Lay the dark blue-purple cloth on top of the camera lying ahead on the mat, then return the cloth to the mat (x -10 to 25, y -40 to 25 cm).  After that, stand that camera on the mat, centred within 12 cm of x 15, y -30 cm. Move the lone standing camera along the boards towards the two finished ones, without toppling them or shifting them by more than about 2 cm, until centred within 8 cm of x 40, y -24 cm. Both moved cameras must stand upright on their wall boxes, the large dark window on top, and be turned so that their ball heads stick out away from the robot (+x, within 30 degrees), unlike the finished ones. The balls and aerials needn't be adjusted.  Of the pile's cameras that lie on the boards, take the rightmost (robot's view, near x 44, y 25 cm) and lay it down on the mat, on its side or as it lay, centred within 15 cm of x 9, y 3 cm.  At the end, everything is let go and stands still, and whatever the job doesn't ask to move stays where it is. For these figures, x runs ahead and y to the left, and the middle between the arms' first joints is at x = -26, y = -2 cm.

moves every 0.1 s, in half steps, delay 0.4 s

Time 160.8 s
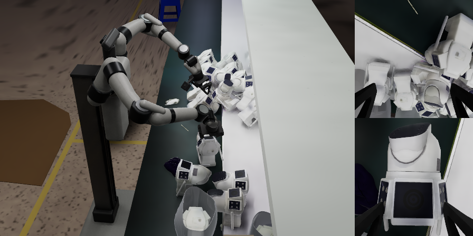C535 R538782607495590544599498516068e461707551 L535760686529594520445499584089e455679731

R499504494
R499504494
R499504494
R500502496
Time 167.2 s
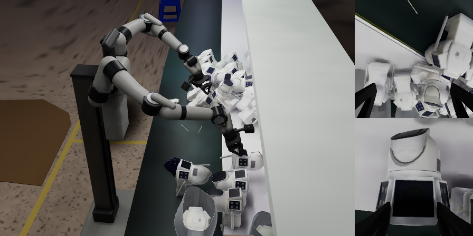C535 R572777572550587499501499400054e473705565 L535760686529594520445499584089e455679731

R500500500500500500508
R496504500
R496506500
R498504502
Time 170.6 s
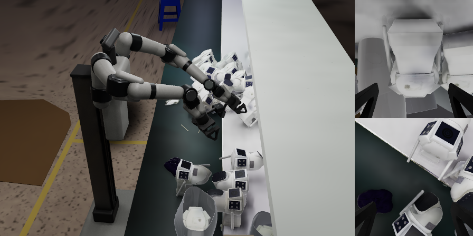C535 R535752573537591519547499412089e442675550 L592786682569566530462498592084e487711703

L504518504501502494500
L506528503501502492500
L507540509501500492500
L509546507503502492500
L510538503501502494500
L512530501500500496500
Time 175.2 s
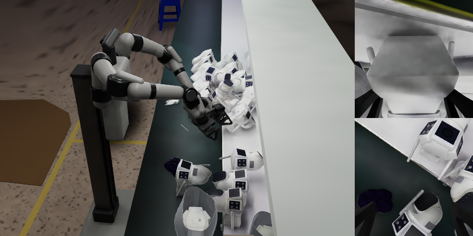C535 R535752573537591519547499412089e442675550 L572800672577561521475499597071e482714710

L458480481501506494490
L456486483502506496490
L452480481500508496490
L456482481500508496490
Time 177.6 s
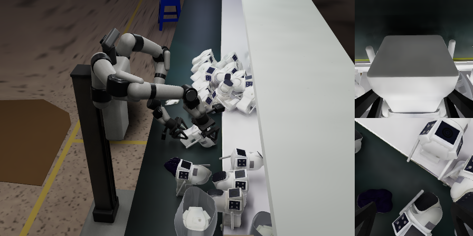C535 R535752573537591519547499412089e442675550 L513807646580559494509498600071e477719715

L494498499
L496496498
L494496499
L492498497
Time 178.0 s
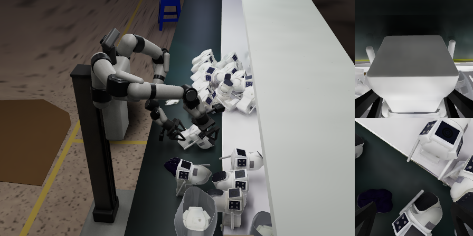C535 R535752573537591519547499412089e442675550 L510807643580559493510499600071e476721715

L494496497
L498494496
L498494496
L498496496
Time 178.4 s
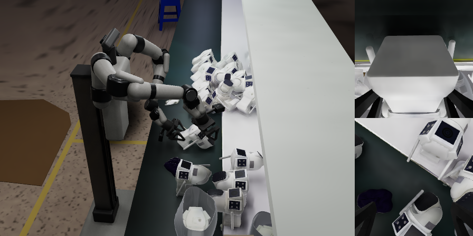C535 R535752573537591519547499412089e442675550 L510807643581559494509498600071e476722715

L498496496
L498496496
L500496498
hold
hold
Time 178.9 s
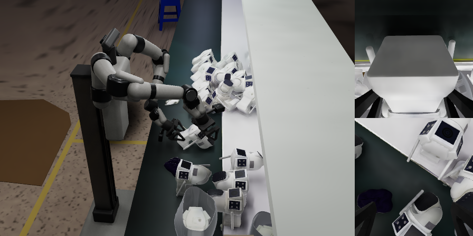C535 R535752573537591519547499412089e442675550 L509807643581559494508498600071e476722715

hold
L502498500502500500520
L502498500502500500520
L500500500500500500518
L498506504
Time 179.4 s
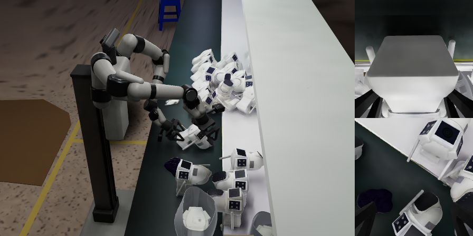C535 R535752573537591519547499412089e442675550 L509807643581559494509499600071e476722715

L498504504
L500504502
hold
L494494503
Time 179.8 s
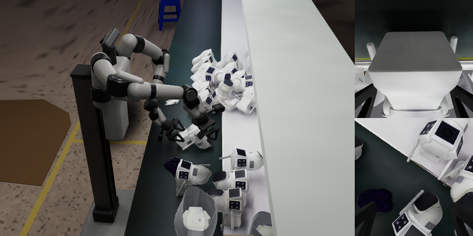C535 R535752573537591519547499412089e442675550 L509806642581558494509499600089e476721715

L488486503
L474464503500500504500
L464448506
L467424510504500520500
L473408511506500538500
L489396505503500540500e455384547
L497400506502498536500e450398540
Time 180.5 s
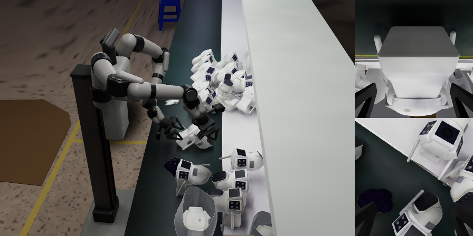C535 R535752573537591519547499412089e442675550 L504799642580560493509501600089e475715717

L491436511503498528500
L493460507502500516500
L494486505501500508500
L498494500e496484498
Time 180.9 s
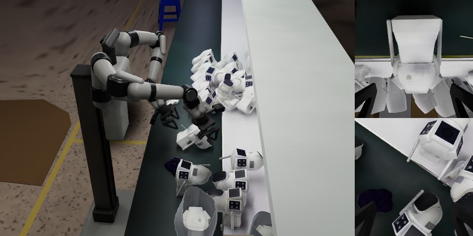C535 R535752573537591519547499412089e442675550 L500781643559580496508499600089e470698724

Le500490496
hold
L496504500
L496504500
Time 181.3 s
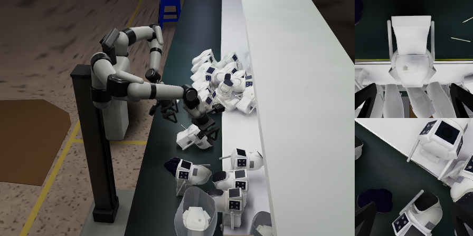C535 R535752573537591519547499412089e442675550 L499776644554584497508498600089e466691726

L498504500
hold
hold
hold
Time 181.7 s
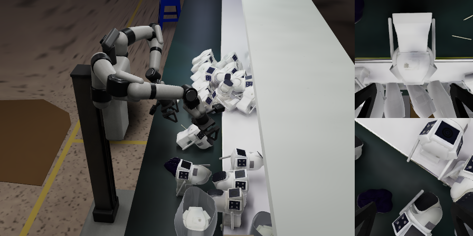C535 R535752573537591519547499412089e442675550 L499776644554584497509498600089e466690726

hold
hold
hold
hold
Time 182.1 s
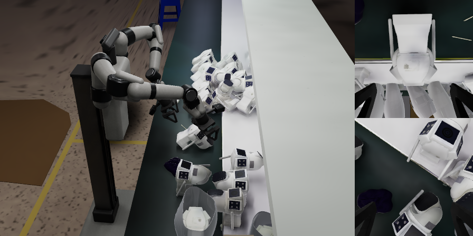C535 R535752573537591519547499412089e442675550 L499776644554584497509498600089e466690726

hold
hold
hold
hold
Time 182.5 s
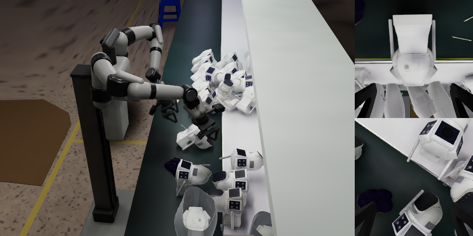C535 R535752573537591519547499412089e442675550 L499776644554584497509498600089e466690726

hold
hold
hold
hold
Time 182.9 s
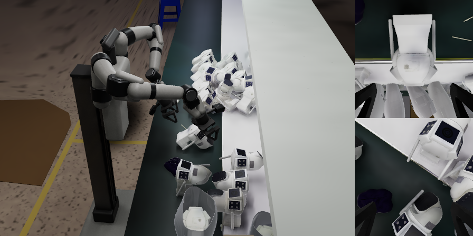C535 R535752573537591519547499412089e442675550 L499776644554584497509498600089e466690726

done
